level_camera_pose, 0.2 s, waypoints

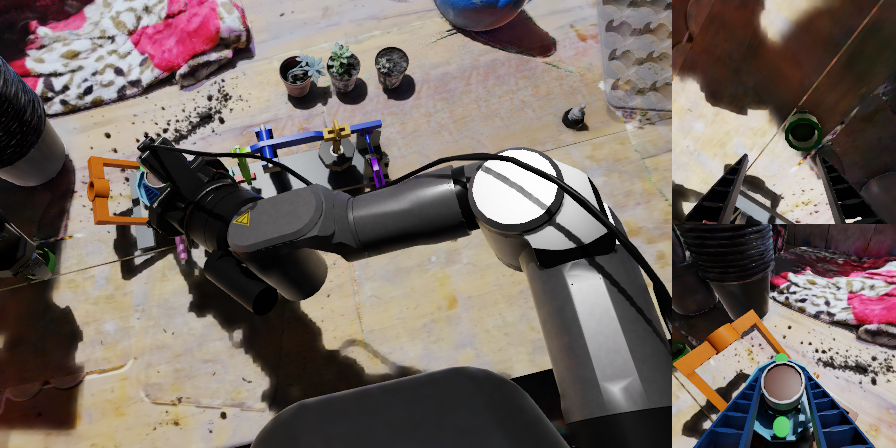R -250 738 310, -69 50 53, 61 0 79, 40. L -435 768 198, 0 99 -12, -79 7 61, 66. Camera 841, 0 95 31, 100 0 0
R437684327431550553561500579040 L391692300500599488421507561066

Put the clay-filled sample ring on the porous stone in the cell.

R437684327431549553561500579000 L388696301499600497422502562066
